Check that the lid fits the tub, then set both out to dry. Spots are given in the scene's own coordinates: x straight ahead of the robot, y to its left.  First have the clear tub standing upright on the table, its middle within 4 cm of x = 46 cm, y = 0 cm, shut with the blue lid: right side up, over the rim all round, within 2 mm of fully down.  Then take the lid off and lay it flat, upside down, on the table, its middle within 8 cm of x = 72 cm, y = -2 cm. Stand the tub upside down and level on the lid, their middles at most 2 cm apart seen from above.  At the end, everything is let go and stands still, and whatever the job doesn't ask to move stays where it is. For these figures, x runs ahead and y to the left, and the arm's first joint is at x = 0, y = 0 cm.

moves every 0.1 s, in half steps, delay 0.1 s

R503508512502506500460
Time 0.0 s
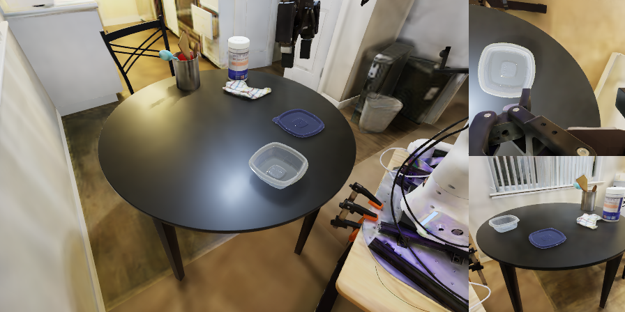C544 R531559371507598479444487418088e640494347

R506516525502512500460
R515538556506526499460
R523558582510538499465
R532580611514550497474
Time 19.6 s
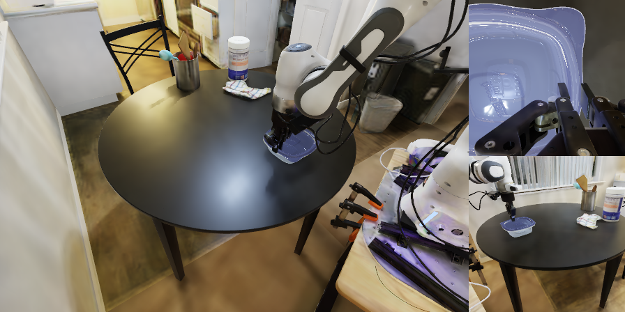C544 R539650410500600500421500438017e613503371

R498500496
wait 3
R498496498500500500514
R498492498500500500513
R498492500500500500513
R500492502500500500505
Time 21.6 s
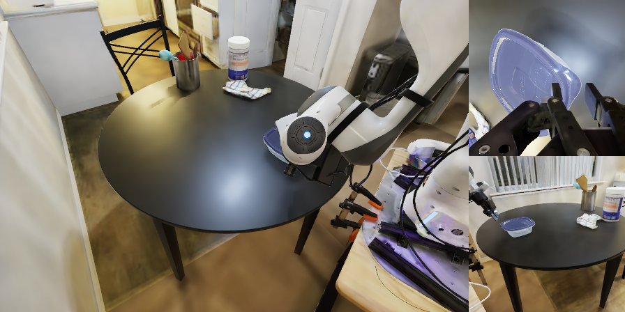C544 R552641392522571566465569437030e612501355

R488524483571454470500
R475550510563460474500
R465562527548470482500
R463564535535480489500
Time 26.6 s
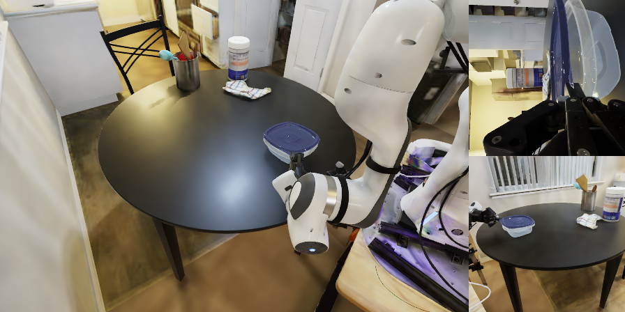C544 R550643399510512599501599488001e582522350

R506406503510504503500
R510424503506502503499
R516442501
R520458500
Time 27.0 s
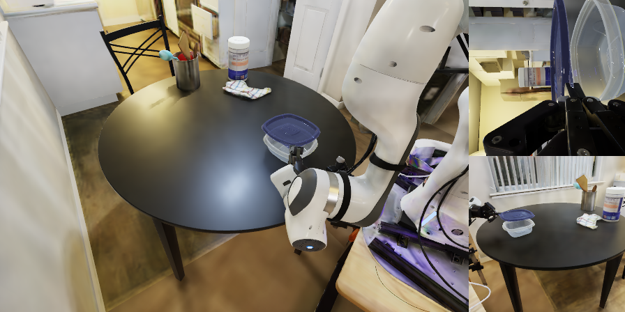C544 R548635399510509599499600491001e584519349

R522468500
R520474500
R516476499
R508480499
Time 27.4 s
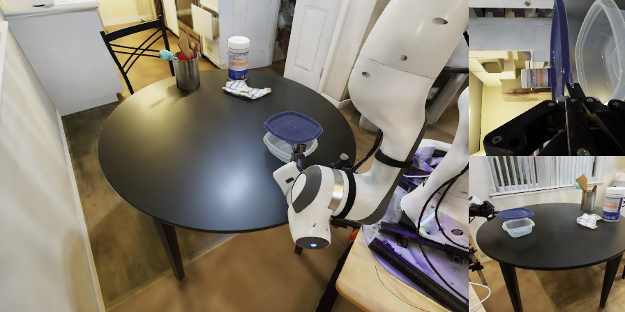C544 R550632399511508599499600492001e586517349

R504486500
R500494502
hold
R498502504
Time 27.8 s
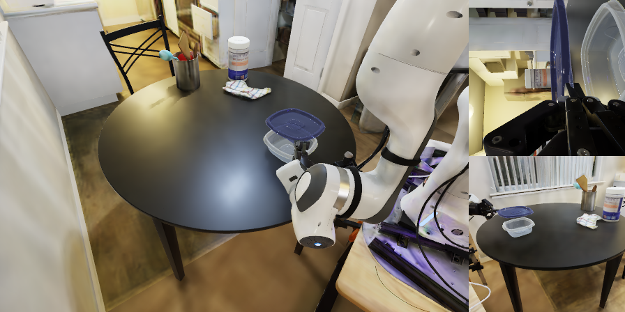C544 R551630398510507599499600493001e588515348

R498504502
R498504500
R496506498
R496506498
R498506500
R498506500
R498506500
R498506500
R498506500
R498504500
R498504500
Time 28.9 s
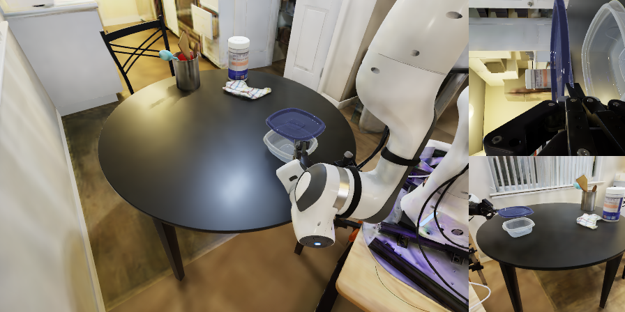C544 R551630399510507599499600493001e588516348

R496502500
hold
hold
hold
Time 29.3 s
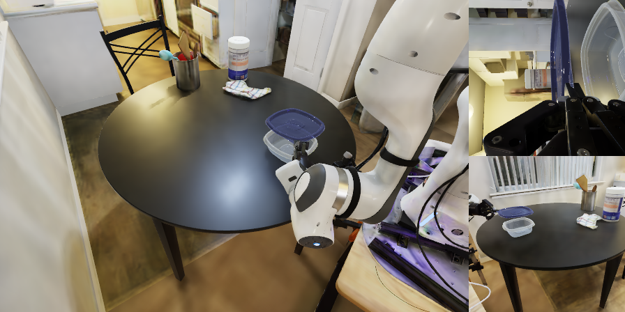C544 R551630399510507599499600493001e588516348

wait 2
R495494508499500490499
R491490513498500482499
R476478526496498461499
R464466537495496445499
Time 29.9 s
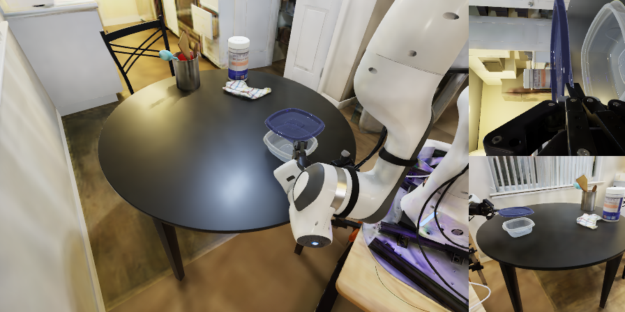C544 R550630399511507599505600492001e588516348

R447456551491494423499
R438448563488492407499
R431456570483490396499
R429468572480488392499
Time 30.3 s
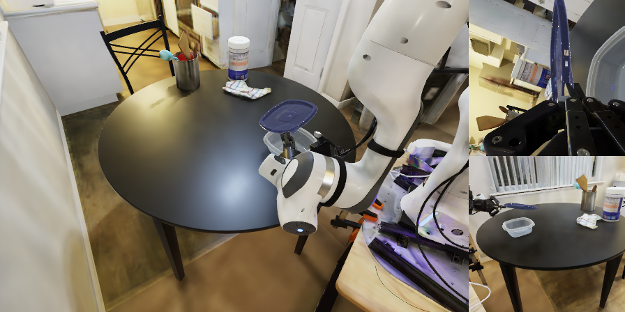C544 R543625406512506599544589489001e588515351

R429484570476488389499
R430494568474486387499
R430500566474486387499
R428504566474486385499
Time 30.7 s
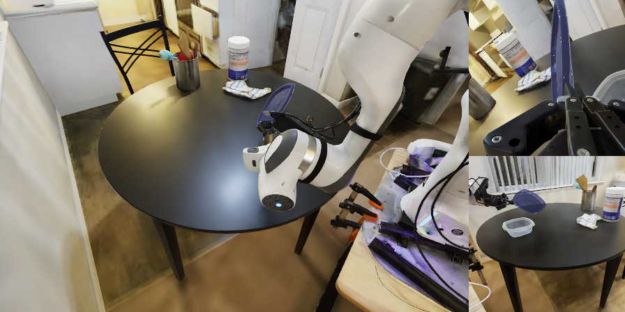C544 R534622415513509599582555484001e589515355

R426510565476486385499
R424516565476486385499
R426528564476482387499
R428536560474480387499
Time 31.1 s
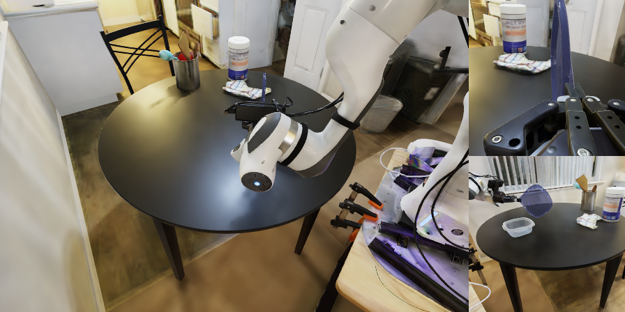C544 R524621426515514598599489487001e587517359

R433546556472476389499
R437550552472474389499
R439554549470472389499
R441556547470470391499
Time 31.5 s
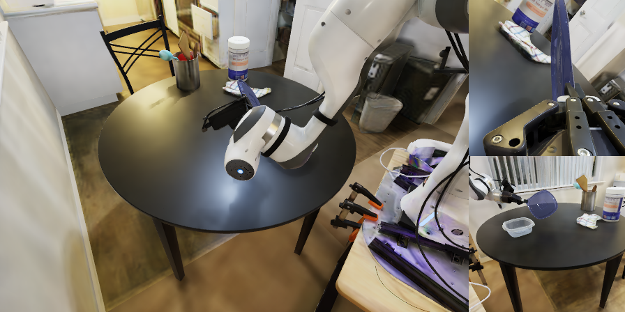C544 R516625433515518597581441499001e584521363

R441556547470470393499
R443554547469470395499
R450564540476476411499
R457574532480480430499
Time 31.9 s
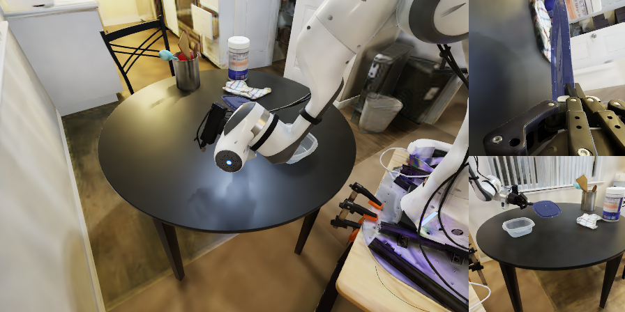C544 R509633440514526596530407521001e580527368

R470582517486486457499
R479588506488492477499
R484578499487494491499
R486568495484496499499
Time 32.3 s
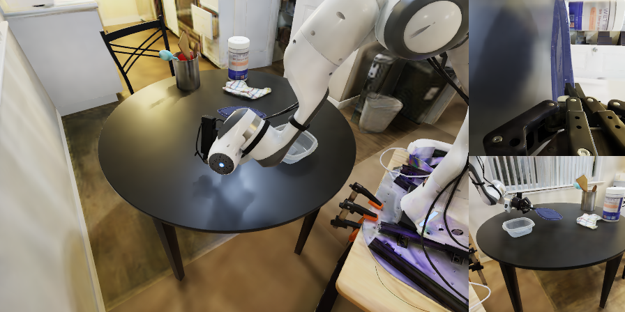C544 R506643443515529595506404528001e576534370

R489558493480498502499
R491554491476498504499
R493558491467498505499
R497562488459500504499
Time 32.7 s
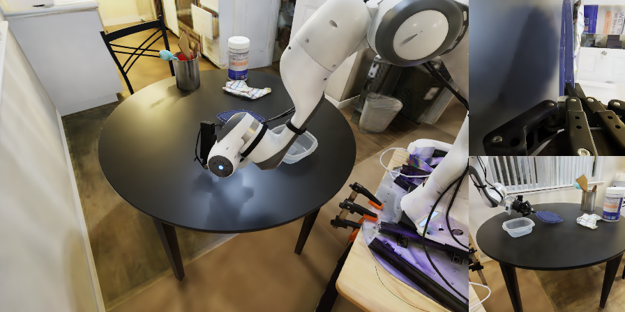C544 R504649443514534593505406533002e574537372

R499564486457500506498
R501560484457500506500
R503546484467500505500
R506536482476500504495
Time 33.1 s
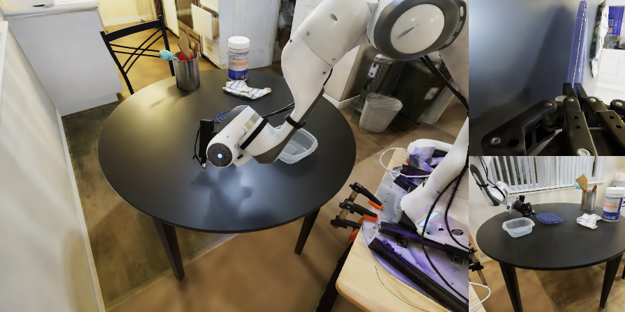C544 R503654443514545588507411545005e576537375

R508530481482500502507
R508530479484500503507
R508530479484498503507
R508526481486498503500
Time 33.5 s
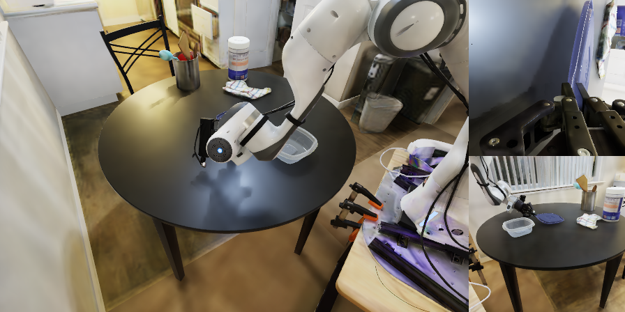C544 R503656442513551585508414550010e577536377

R509514491492500499500
R509502495
R504496496
R502494498
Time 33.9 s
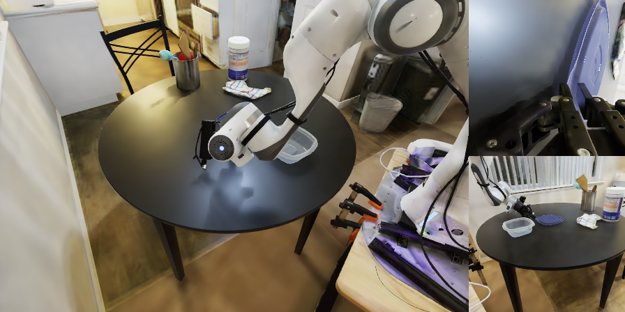C544 R504659441513555582508417555013e577536378

R502492500
R502492502
R502492502
R502492502
R502494502
R502494500
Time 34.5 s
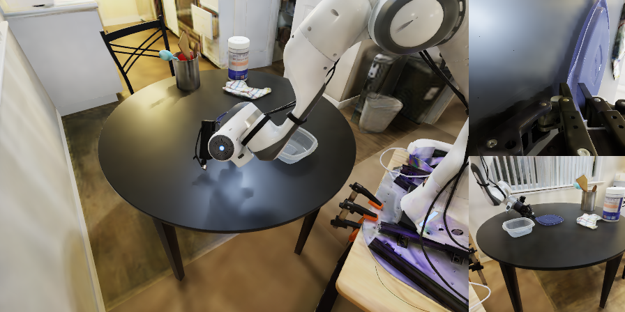C544 R504659440513555582508417555013e577536378

R504496500
hold
hold
hold
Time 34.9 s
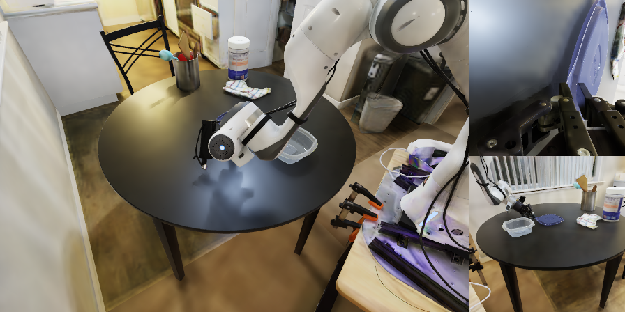C544 R504658440513555582508417555013e578535378

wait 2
R497496488
R495496471
R492476455502500500522
R491456443502500500522
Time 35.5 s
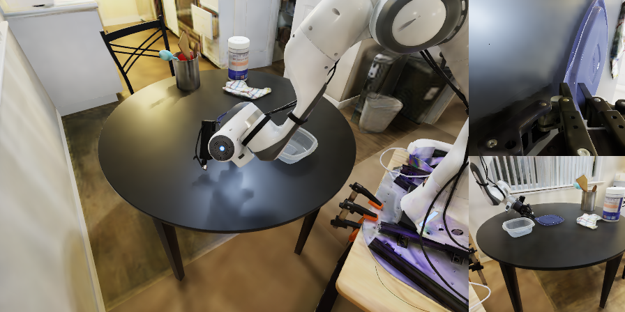C544 R504658439513555583508416554014e577535377

R515442421506518499518
R543434406510534497510
R575446388515556493500
R594460376521570494500
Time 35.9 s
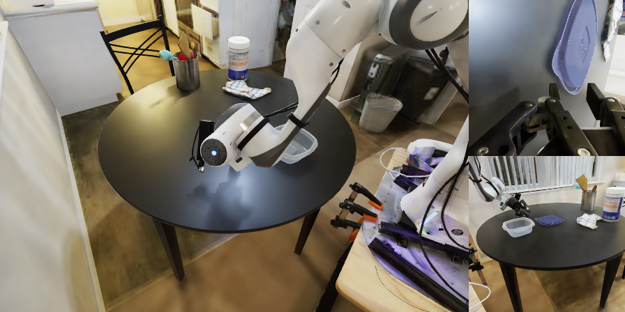C544 R508650428523552582511415551034e577532372

R598476378523578494500
R591488386523578494500
R575510427521568494500
R566530462517560493500
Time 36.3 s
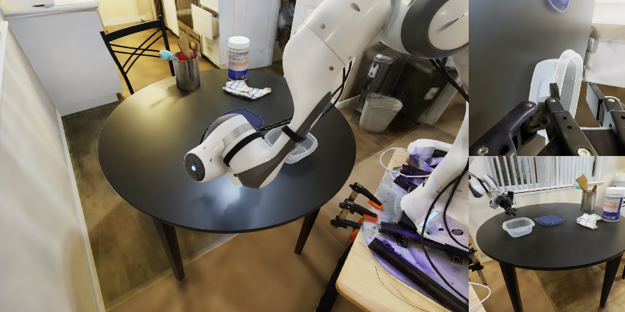C544 R525642409555541573522409535034e575533364

R546542500512544495500
R532546521510532497500
R512538519508520501500
R499528510506512503500
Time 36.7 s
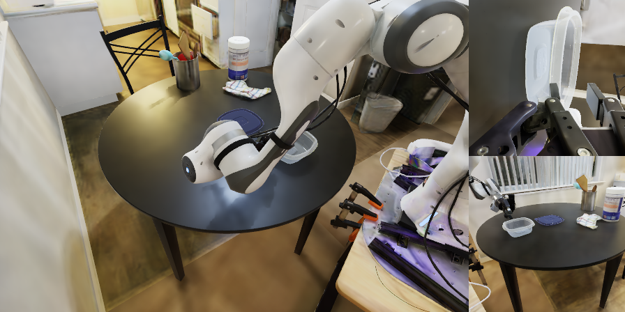C544 R534644407570535563524406525034e572539365

R490518501504508504500
R486514497504506504500
R486512497502506504500
R486512497502506502500
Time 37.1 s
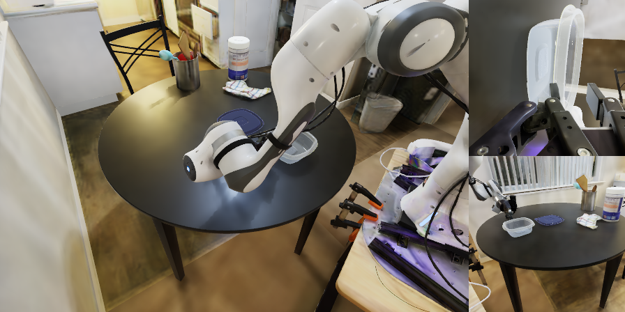C544 R536646409572534561525406523034e571541366

R488512497
R492512497
R494510497
R498506498
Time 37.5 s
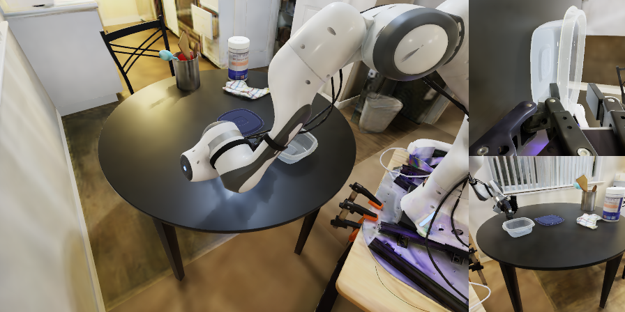C544 R535647409573534559526406522034e570542366

hold
hold
R500496500
R502496500
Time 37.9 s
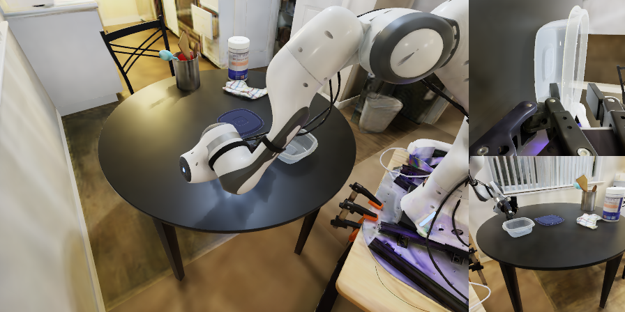C544 R534648408573534559526406522034e570544366

R502496502
R502496502
R502496502
R502496502
R502496502
R502496502
R502496502
R502496502
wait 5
R510504505
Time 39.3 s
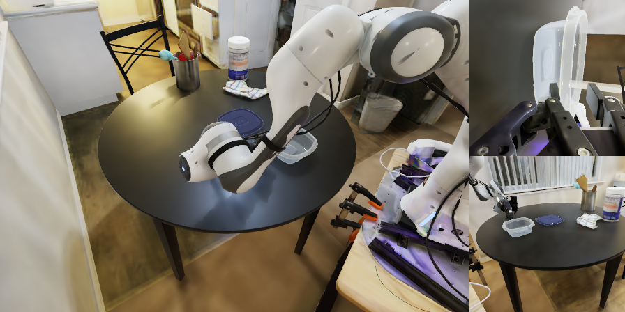C544 R534648408573534559527406521034e570544366

R515508511
R522514520
R526518526
R522520528
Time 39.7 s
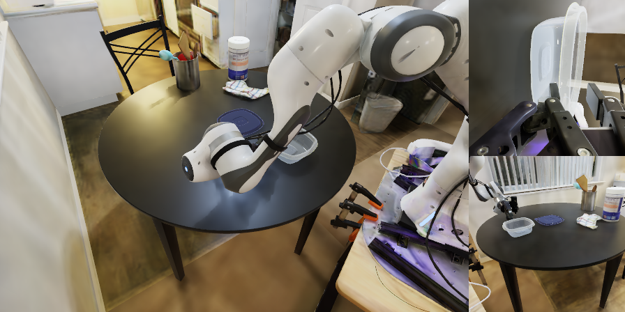C544 R537648409574533558525406522034e570543367

R516520528501494506500
R506516521501494506500
R499510514501494506500
R493508509503494506500
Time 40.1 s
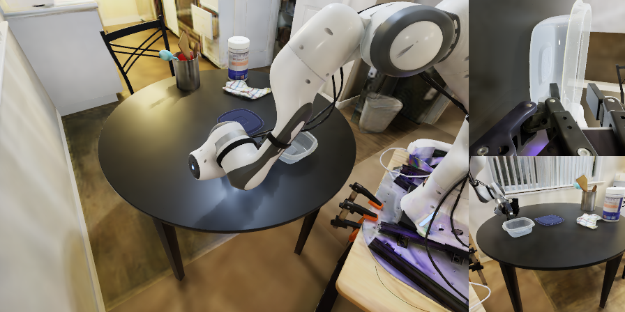C544 R541650412575533558524406522034e571542369

R491508509503494506500
R489508509503496506500
R489510507503496506500
R491508507501496506466
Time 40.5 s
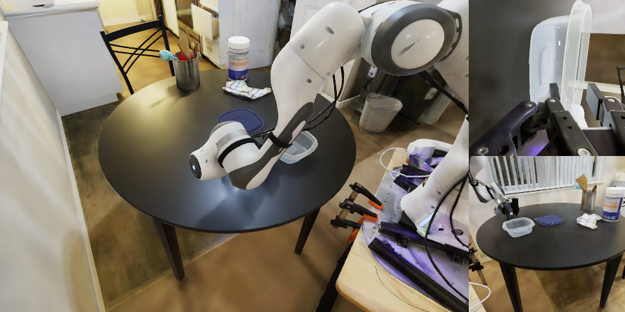C544 R540650412574533559525406522034e571542369

R495504506502498504466
R498500502502498502469
R498498500502500500479
R498498500500500500486
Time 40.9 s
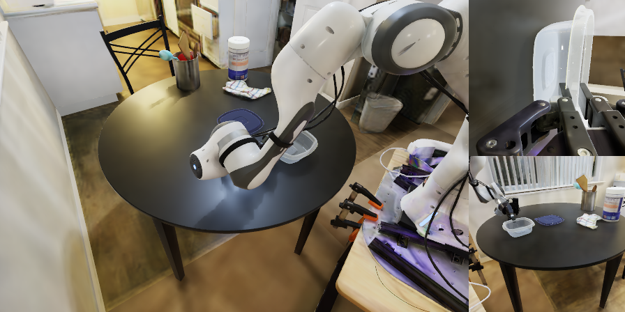C544 R540651413573534560527406522014e571541369

R498500498500500500486
R500500500500500500486
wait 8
R500484498502500496490
R500468498505500492490
R496432504519500490490
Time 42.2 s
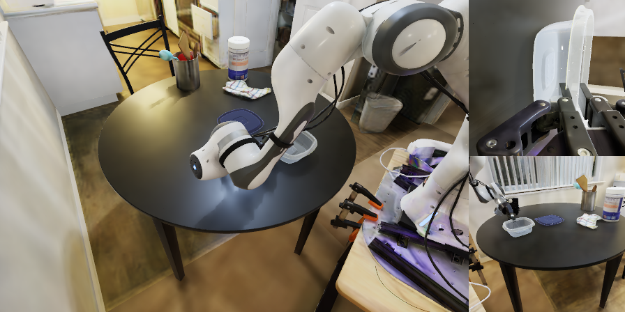C544 R539650413572534560527406521014e571541368

R493400509533500489490
R478388522559500511490
R465390533579500533490
R458406544589498554490
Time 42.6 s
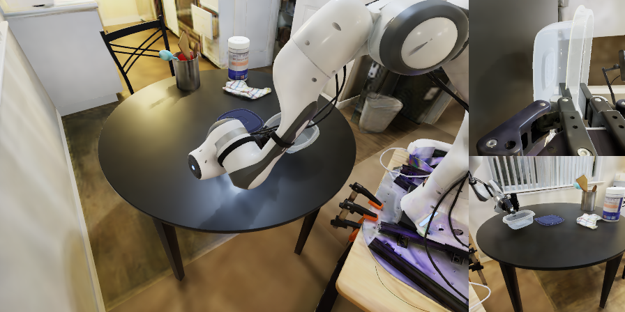C544 R538638416571524566528404504014e572539365

R455420550590498565490
R455444556585496576490
R452464560581492586490
R450484562574488593490
